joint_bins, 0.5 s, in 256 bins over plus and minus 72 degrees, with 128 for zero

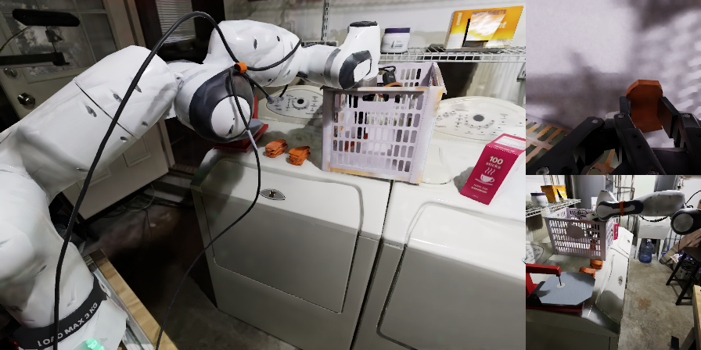R joints -14 60 7 -42 -3 119 -125, 857 -151 99, 29 0 -96, -86 -44 -26, 32. Camera 44 -455 449, 62 58 -52, 67 -75 -4

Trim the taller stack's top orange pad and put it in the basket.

128 128 128 128 128 128 128 183
